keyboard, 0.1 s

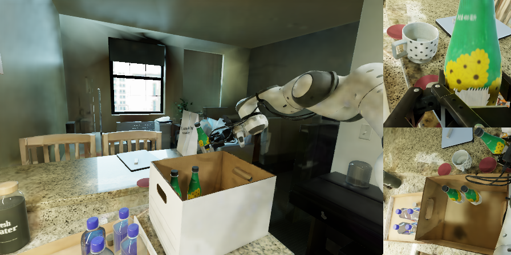R 85 286 990, -91 42 3, -5 -17 98, 65. Camera 549, 1 19 98, 100 -4 0

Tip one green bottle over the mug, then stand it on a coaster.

> d6 f7 s2 k2 j4 x40
